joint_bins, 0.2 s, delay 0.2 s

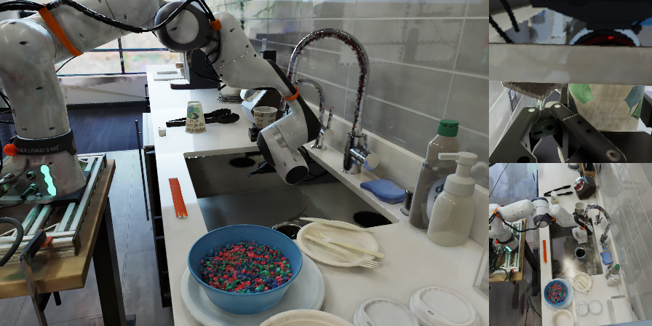R joints 4 68 -2 -83 97 82 -152, 620 300 53, 0 99 14, -100 0 1, 70. Camera 277 -892 403, 21 91 -37, 97 -22 0

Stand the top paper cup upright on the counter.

128 128 128 128 128 128 128 254
